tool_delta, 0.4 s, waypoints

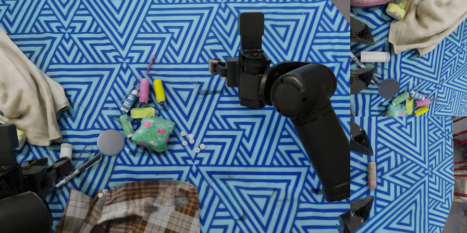R 142 1044 516, -3 81 59, 100 0 4, 76. L -261 1038 271, 18 82 55, 98 -21 0, 42. Camera 1098, 0 94 34, 100 0 0

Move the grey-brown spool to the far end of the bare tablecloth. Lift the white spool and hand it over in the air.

R482499541500500500499 L480502542500500501499
